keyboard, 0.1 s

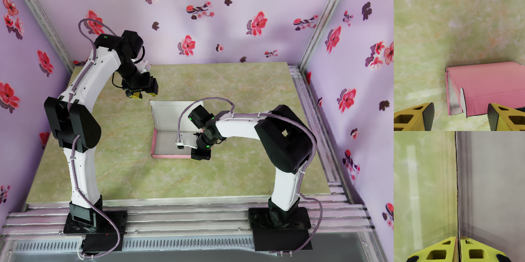R -20 822 420, -41 91 -3, 2 4 100, 1. L -186 650 580, 24 96 12, 97 -24 -5, 48. Camera 848, -1 84 54, 100 1 0

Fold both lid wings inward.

R> x1 L> a1 f6 x1
